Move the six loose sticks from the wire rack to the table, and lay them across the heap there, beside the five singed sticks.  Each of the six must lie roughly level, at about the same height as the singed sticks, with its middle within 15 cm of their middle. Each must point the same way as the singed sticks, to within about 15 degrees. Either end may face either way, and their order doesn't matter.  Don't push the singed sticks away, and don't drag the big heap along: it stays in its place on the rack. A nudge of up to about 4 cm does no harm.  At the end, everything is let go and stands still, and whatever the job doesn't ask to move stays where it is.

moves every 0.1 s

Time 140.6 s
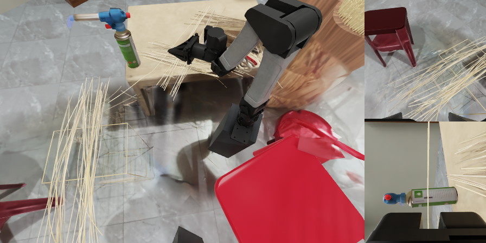C568 R486625376414513549510599492000 L423594210434567535543495590073

R513524523494493492500
R516523531493493492500
R514521525494495493500
R513521523494494493500
R514523523493493493500
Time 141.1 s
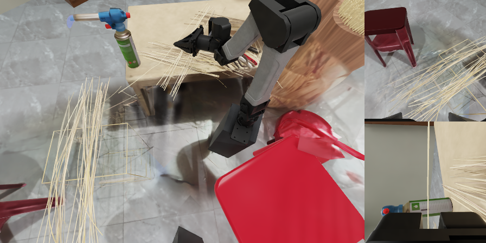C568 R491626388414517548514599491000 L423594210434567535543495590073

R517522531492493493500
R516521524493495494500
R516521522493495494500
R516523523492494494500
R519522531492494494500
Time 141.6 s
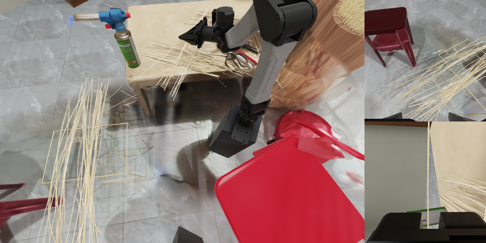C568 R498626400414522546519598489000 L423594210434567535543495590073

R517520524493495495500
R518522523493495495500
R517525523492494495500
R520526531491495495500
R518524522492496496500
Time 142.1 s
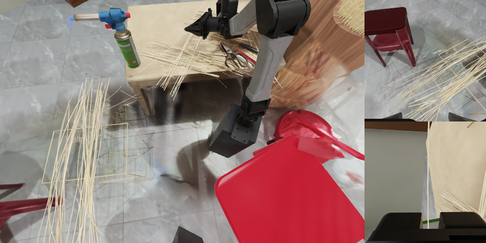C568 R505627414415526546523597488000 L423594210434567535543495590073

R517529519489496491500
R515536517486495486500
R515544520484496481500
R518551518482497478500
R520560511480499475500
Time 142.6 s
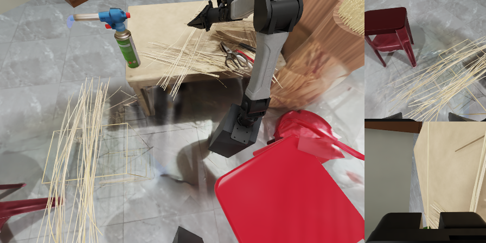C568 R508631424419541542538591484000 L423594210434567535543495590073

R520565506479500474500
R518565498479500474500
R515563493479500475500
R512552490483500481500
R508542488487499487500
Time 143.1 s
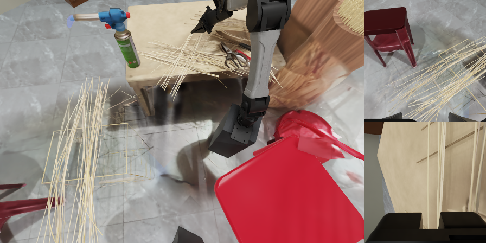C568 R514643427434566536558575469000 L423594210434567535543495590073

R504531489490498492520
R502524494493498495520
R506515495494498496516
R511507493495498497500
R521488488495498498512
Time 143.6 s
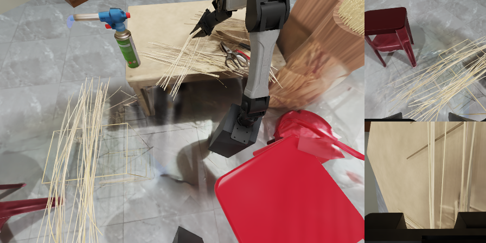C568 R514645424436570532562571467023 L423594210434567535543495590073

R531469485496499498513
R538449482497499499519
R542433483500499500511
R529447487501498501507
R514469489499496502500
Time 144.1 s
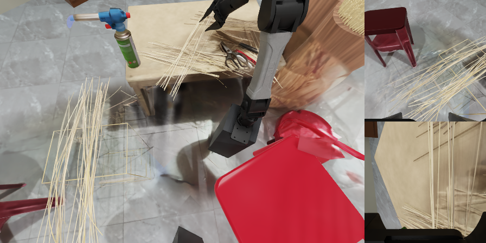C568 R527628421439571535563570466045 L423594210434567535543495590073

R503492488496495502500
R499503488494495502500
R499503491495496502500
R499502494496496502500
R499502497497497502500
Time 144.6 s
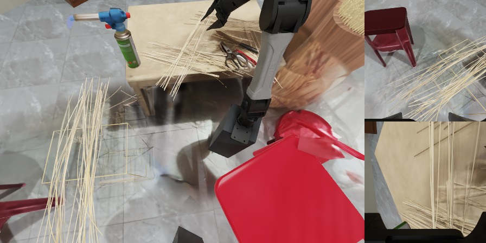C568 R527626419438572531563570466045 L423594210434567535543495590073

R500503499
R500507500
R500509500
R500507500
R501502501
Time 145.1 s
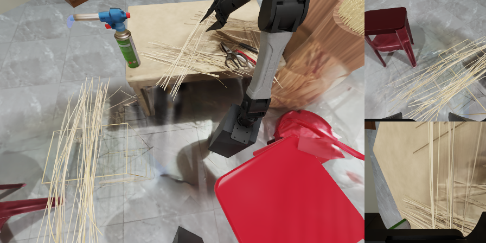C568 R527627418436572528563569465045 L423594210434567535543495590073

R501498502
R500498502
R500498501
R500498502
R501498502
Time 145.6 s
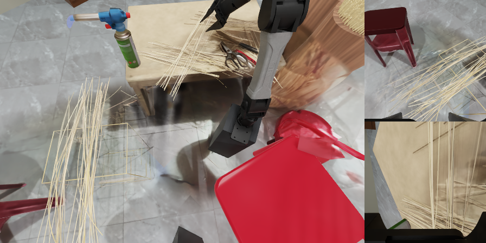C568 R527627418436572528563569465045 L423594210434567535543495590073

R500498502
hold
hold
hold
hold
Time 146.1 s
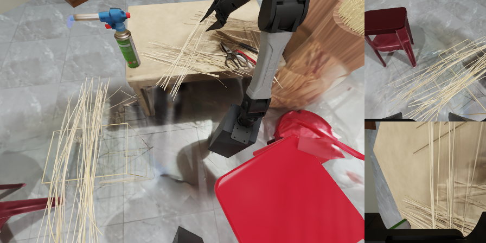C568 R527627418436572529563570465045 L423594210434567535543495590073

hold
hold
hold
hold
hold
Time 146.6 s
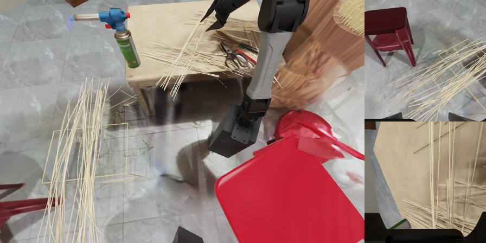C568 R527627418436572529563570466045 L423594210434567535543495590073

done
